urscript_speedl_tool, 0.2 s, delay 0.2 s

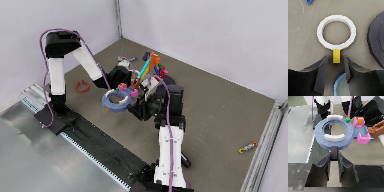R -48 566 471, -82 19 54, 57 14 81, 16. L -105 753 822, 30 43 85, 94 0 -33, 39. Camera 776, 0 73 68, 100 1 0

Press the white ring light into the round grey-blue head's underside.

speedl(in_tool([0.000, 0.000, 0.000, 0.00, 0.00, 0.00]), a=5) # right
rq_move(255) # right
speedl(in_tool([0.000, 0.000, 0.000, 0.00, 0.00, 0.00]), a=5) # left
rq_move(141) # left
